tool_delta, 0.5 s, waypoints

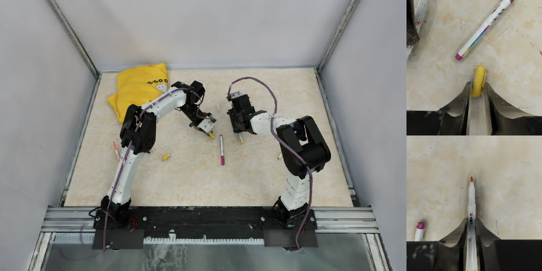R 98 912 568, -18 79 58, 96 0 29, 9. L -20 911 542, 60 70 -40, -70 20 -69, 14. Camera 941, -4 86 50, 100 5 0

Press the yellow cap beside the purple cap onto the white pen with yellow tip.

R533526401530499498491 L548445455518495517486
